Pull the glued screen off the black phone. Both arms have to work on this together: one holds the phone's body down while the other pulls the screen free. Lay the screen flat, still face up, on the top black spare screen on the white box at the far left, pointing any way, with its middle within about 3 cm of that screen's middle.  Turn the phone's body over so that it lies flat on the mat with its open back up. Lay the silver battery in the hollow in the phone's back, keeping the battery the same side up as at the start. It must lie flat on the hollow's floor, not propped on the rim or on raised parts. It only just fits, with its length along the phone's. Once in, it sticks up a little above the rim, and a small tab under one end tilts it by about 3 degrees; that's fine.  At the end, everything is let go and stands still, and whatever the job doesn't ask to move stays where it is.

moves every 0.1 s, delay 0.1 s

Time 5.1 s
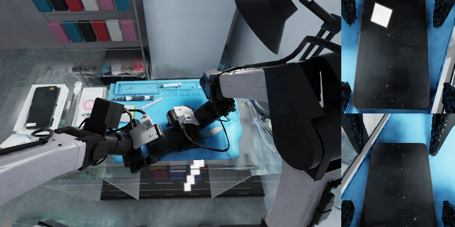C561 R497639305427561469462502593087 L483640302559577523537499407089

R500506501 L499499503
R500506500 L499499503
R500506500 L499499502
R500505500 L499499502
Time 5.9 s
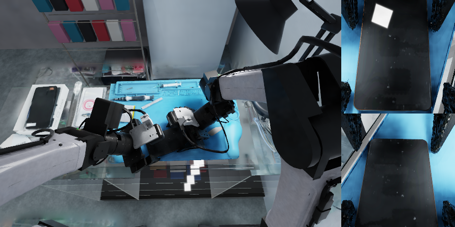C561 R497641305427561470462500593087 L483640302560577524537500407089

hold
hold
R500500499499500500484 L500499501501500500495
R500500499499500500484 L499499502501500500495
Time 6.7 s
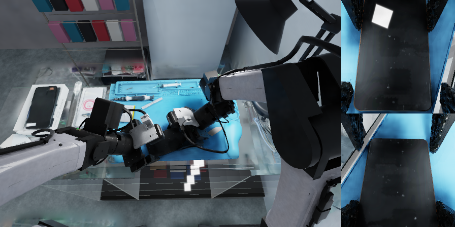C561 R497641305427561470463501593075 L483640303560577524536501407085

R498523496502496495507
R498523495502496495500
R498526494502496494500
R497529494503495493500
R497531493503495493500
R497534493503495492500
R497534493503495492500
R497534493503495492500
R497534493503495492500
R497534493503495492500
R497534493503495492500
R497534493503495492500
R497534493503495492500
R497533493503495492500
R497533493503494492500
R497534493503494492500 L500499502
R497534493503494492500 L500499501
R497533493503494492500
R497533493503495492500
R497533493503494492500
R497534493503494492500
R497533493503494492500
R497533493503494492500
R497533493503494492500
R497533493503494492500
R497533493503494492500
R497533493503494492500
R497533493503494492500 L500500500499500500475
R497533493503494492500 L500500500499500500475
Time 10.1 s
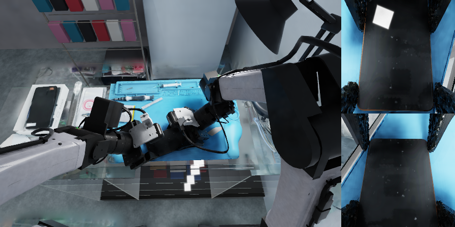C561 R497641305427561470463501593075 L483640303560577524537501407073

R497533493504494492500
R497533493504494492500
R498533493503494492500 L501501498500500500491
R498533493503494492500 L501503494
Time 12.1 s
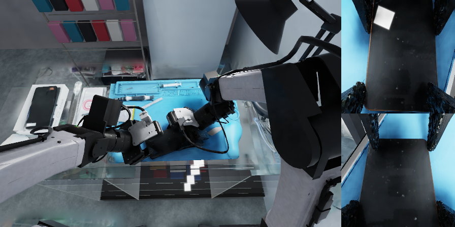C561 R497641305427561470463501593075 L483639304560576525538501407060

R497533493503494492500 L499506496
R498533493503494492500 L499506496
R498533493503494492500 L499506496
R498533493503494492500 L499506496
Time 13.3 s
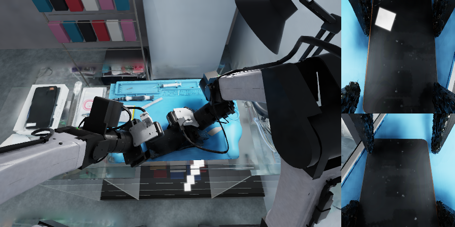C561 R497641305427561470463500593075 L483640304560576526537502407078

R498533493503494492500 L497486498502499502500
R498533493503494492500 L497488504504499501500
R498533493503494492500 L498489505504499501500
R498533493503494492500 L499491506504499500500
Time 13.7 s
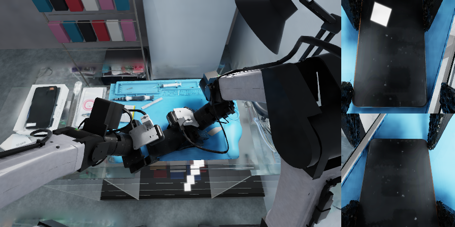C561 R497641305427561470463500593075 L483639302559578523536501407084

R498533493503494492500 L498494506504499500500
R498533493503494492500 L499494506504499500500
R498533493503494492500 L499496506504499500500
R498533493503494492500 L500498507504499500500
R498533493503494492500 L500499507504499500500
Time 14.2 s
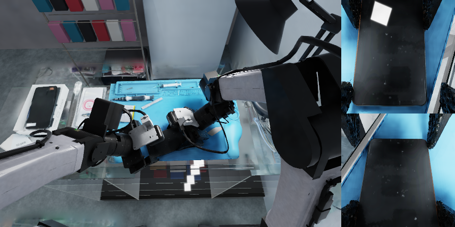C561 R497641305427561470463500593075 L483640301558578524536501407084

R498533493503494492500 L499500507504499500500
R498533493503494492500 L499501506504499500500
R498533493503494492500 L499502506504499500500
R498533493503494492500 L499501506503499500500
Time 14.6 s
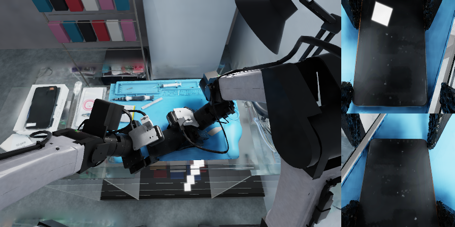C561 R497641305427561470463500593075 L483640301558577524536502407084

R497533493503494492500 L499501506
R498533493503494492500 L499501506
R498533493504494492500 L499501506
R498533493503494492500 L499501506
R498533493503494492500 L499501506
R498533493503494492500 L499501506
R498533493504494492500 L499501506
R497533493503494492500 L499493506
R498533493503494492500 L499485506
R498533493503494492500 L499485506
R498533493503494492500 L500486507
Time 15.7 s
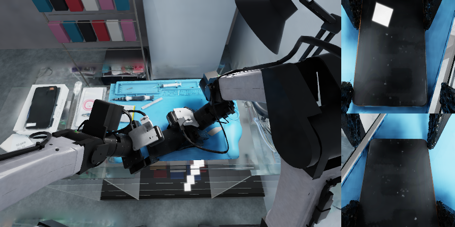C561 R497641305427561470463500593075 L483640301558578525536502407084

R498533493503494492500 L501486508503499499500
R498533493503494492500 L501486510504499499500
R497533493504494492500 L501489510504499499500
R498533493503494492500 L501491510504499499500
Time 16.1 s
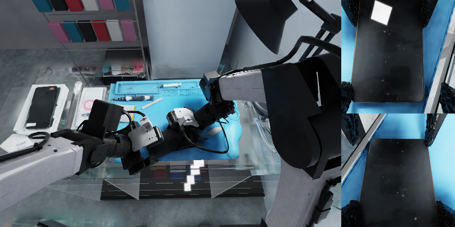C561 R497641305427561470463500593075 L482640300558578524537502407085

R498533493503494492500 L502492510504500499500
R498533493503494492500 L502492510504499499500
R498533493503494492500 L501492510504499499500
R498533493503494492500 L502492510504499499500
R498533493504494492500 L502492510504500499500
R498533493504494492500 L502492510504499499500
R498533493503494492500 L502492510504500499500
R498533493503494492500 L501493509504500499500
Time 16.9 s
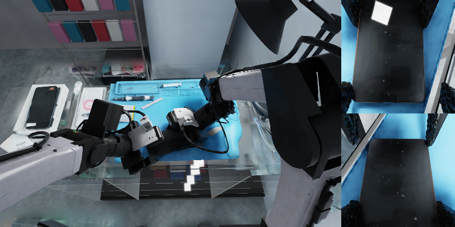C561 R497641305427561470463500593075 L482639301558578524537502407085

R498533493503494492500 L501494507503500499500
R498533493503494492500 L500496505
R498533493503494492500 L500497503
R498533493503494492500 L501498503
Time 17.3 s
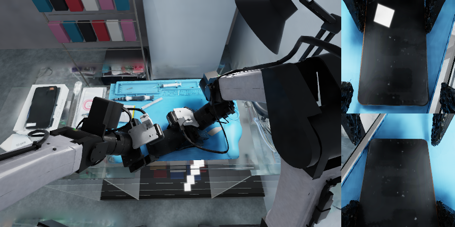C561 R497641305427561470463500593075 L483638302558577525537503407085

R498533493503494492500 L501498502
R498533493503494492500 L501498502
R498533493503494492500
R498533493503494492500
R498533493503494492500
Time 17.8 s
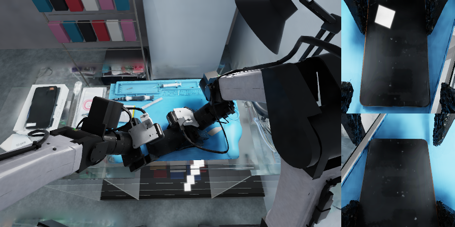C561 R497641305427561470463500593075 L483638303558577526537504407085

R498533493504494492500 L500501501
R498533493503494492500 L500503501499500499500
R498533493503494492500 L500505501
R498533493503494492500 L500508500
R498533493503494492500 L499510499
R498533493503494492500 L499512497497500500500
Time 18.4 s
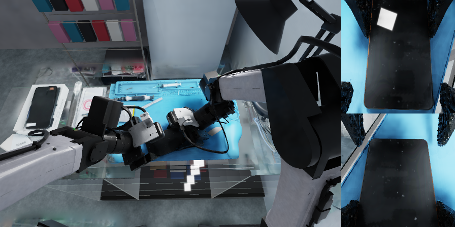C561 R497641305427561470463500593075 L483637304559576528537506407085

R498533493503494492500 L498512496496500500500
R498533493503494492500 L498511495496500500500
R498533493503494492500 L498511494495500500500
R498533493503494492500 L498511493495500500500
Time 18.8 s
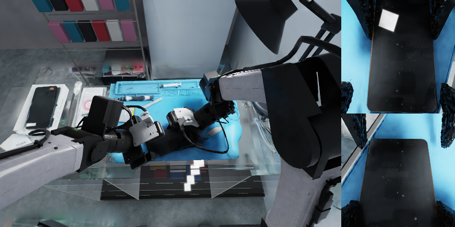C561 R497641305427561470463500593075 L483637305559575529537507407085

R498533493504494492500 L498511493495500500500
R498533493503494492500 L499510493496500500500
R498533493503494492500 L499507494497500500500
R498533493504494492500 L500505495
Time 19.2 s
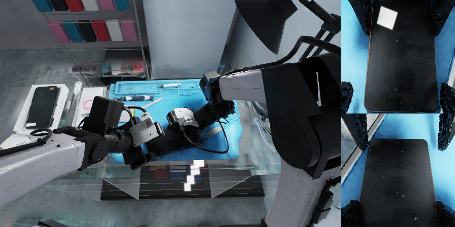C561 R497641305427561470463500593075 L483639304559576527537505407085

R498533493503494492500 L499504495
R498533493503494492500 L499504496
R498533493503494492500 L499502497
R497533493504494492500 L500501498
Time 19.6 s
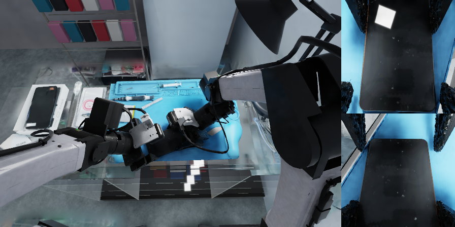C561 R497641305427561470463500593075 L483640303559577526537504407085

R498533493504494492500
R498533493503494492500
R498533493503494492500
R498533493503494492500 L500500500
R498533493503494492500 L500501499
R498533493503494492500
R498533493503494492500
R498533493503494492500
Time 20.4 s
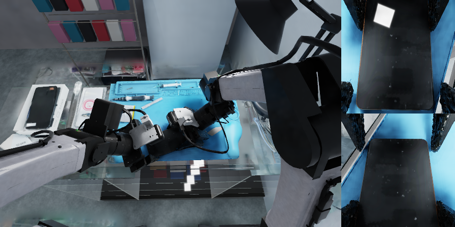C561 R497641305427561470463500593075 L483640303559577525537503407085

R498533493503494492500
R498533493503494492500
R498533493503494492500
R498533493503494492500
R498533493503494492500
R498533493503494492500 L500500501500500500482
R498533493503494492500 L500500501500500500482
R498533493503494492500 L500500501500500500490
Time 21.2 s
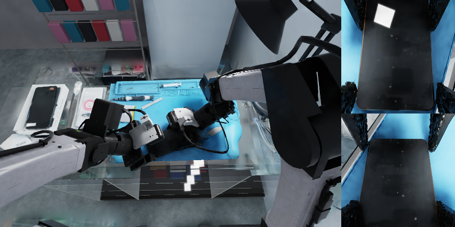C561 R497641305427561470463500593075 L483640303559577526537503407075

R498533493504494492500 L500500500500500500493
R498533493503494492500 L500500500500500500493
R498533493503494492500 L500500500500500500493
R498533493503494492500 L500500500500500500504
R498533493503494492500
R498533493503494492500 L500500500500500500490
R498533493503494492500
R498533493503494492500 L500500500500500500504
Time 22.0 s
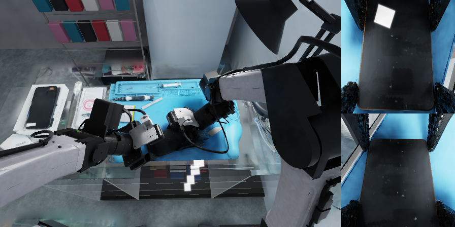C561 R497641305427561470463500593075 L483640303559577526537503407073

R498533493503494492500
R498533493503494492500
R498533493503494492500
R498533493503494492500 L500498500500500500490
R498533493503494492500 L500497500
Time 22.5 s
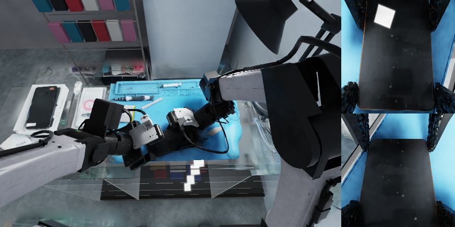C561 R497641305427561470463500593075 L483640303559577526537503407073

R498533493503494492500 L500495500499500501490
R498533493503494492500 L500492500
R498533493503494492500 L500490500499500502490
R498533493503494492500 L499488501
R498533493503494492500 L499486501
R498533493504494491500 L499484501499500503490
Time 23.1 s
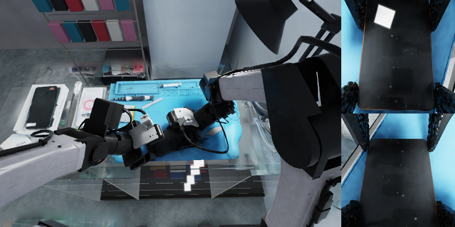C561 R497641305426561470463501593075 L483640303558577526537503407073

R498533493504494491500 L499482501
R498535493505494490500 L500481501
R500534495505494490500 L501482502
R500535494506493489500 L503482503
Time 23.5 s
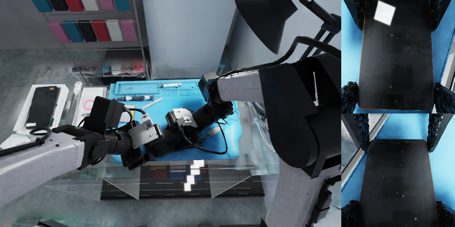C561 R496641304425559469463501593075 L481640302555580524537502407073

R503535497506494489500 L504483504
R504533496505495489500 L505482505
R504533496505495489500 L505482505
R505533497505495489500 L506483505502500497490
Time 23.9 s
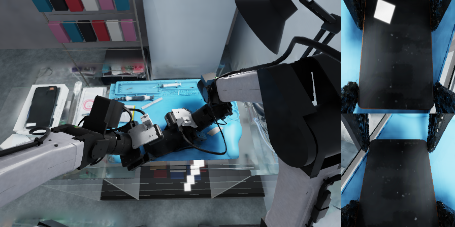C561 R495641304425558469463501593075 L481640302554581523537502407073

R506533497506495488500 L507484505502500496490
R507534498506495488500 L507486506503500496490
R508534498506495487500 L508488506503501495490
R508534498506495487500 L508490507503501495490
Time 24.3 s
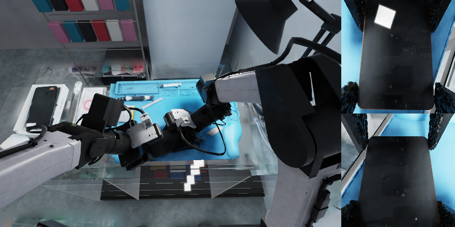C561 R494641303424557468462501593075 L480638301552582523538502407073

R508533499506495487500 L508492507503501496490
R508533499506495487500 L508492507503501496490
R508533499506495487500 L508493507503501496490
R508533499506495487500 L508493507504501496490
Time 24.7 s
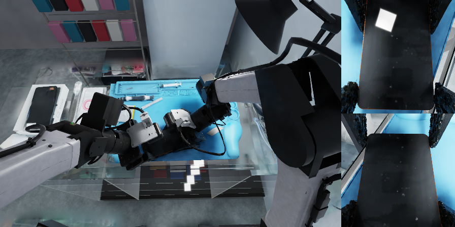C561 R494641303424557468462501593075 L480637301552582523538502408073

R508533499506495487500 L507494507504501496490
R508533499506495487500 L507495507504501496490
R508533499506495487500 L508496507504501496490
R508533499506495487500 L508496507504501496490
R508533499506495487500 L507496507504501496490
R508533499506495487500 L507496507504501496490
R508533499506495487500 L507496507504501496490
R508533499506495487500 L507496507504501496490
R508533499506495487500 L508496507504501496490
R508533499506495487500 L507496507504501496490
R508533499506495487500 L507496507504501496490
R508533499506496487509 L505496505504501496490
R508533499506495487500 L503496504504501496490
R508533499506495487500 L501496502504501496490
R508533499506495487500 L498497500504501496490
